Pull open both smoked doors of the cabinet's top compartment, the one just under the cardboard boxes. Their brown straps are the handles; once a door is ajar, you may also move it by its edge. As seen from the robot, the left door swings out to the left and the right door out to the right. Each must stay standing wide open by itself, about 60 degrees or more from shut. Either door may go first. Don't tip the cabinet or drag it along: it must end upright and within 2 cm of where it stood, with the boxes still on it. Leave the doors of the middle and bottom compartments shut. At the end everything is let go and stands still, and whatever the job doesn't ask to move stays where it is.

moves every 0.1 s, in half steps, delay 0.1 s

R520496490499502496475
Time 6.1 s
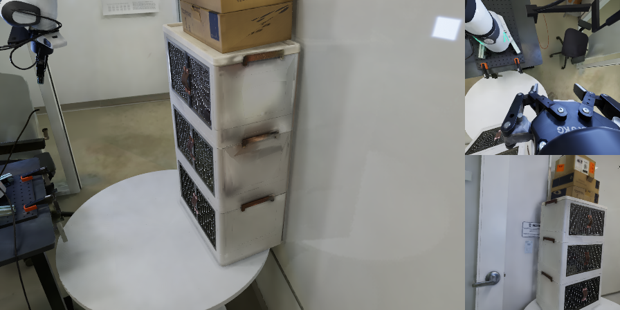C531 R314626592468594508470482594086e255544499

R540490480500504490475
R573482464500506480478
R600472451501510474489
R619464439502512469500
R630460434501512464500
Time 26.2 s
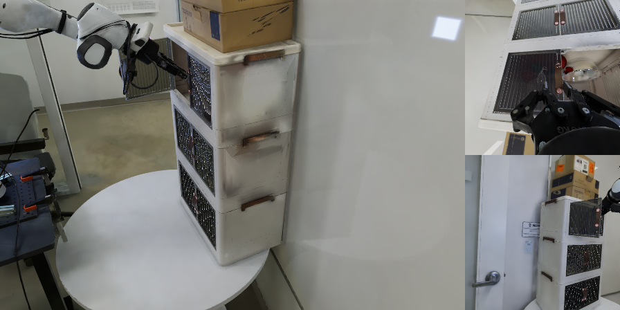C531 R461605544576562520470506595042e306545506

R497560522508498511500
R497560522508498511500
R497560522508498511500
R497560522508498511500
R497560522508498511500
R497560522508498511500
R497560522508498511500
R500500500500500500500
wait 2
R492502496
R492510499
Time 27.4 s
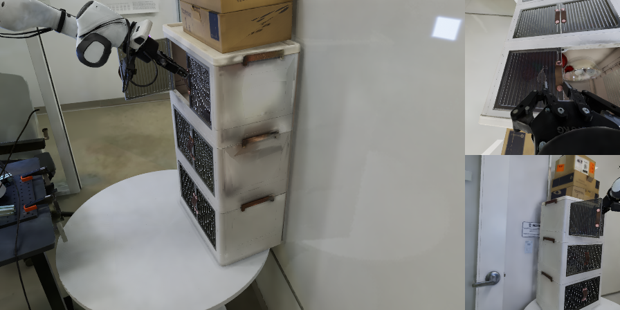C531 R461602544577561520470507595042e305545506

R487526500
R485538506502500506500
R484542509502498506500
R484542512502498506500
R484544512500498507500
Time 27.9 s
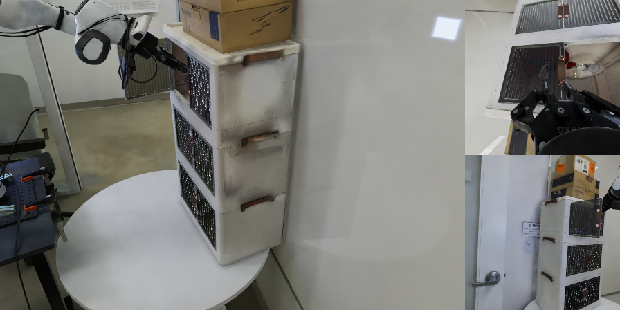C531 R462600542577560519471507595042e305545505

R484540509502498506500
R490532507
R495518506
R500506503
hold
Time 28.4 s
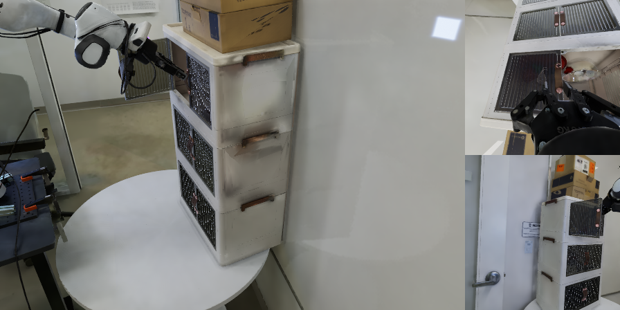C531 R459605543576562520470506595042e305545505

R504498502
R503498500
R498506504502500503500
R492512506504500505500
R493524510505498506500
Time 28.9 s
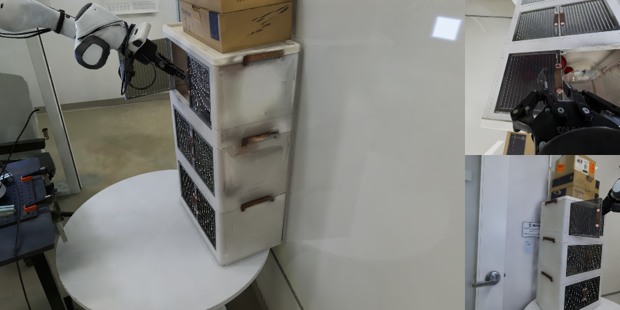C531 R459606544575562521470505595042e305545505

R494530509504498509500
R496528505503498508500
R502526506503500508500
R504524509502500506500
R507522510
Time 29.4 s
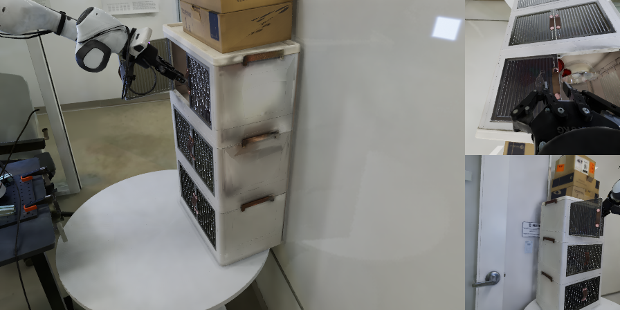C531 R459610545573564523469501595042e307546503

R510518507501500504500
R514514505
R518510504
R518504504
R517498502
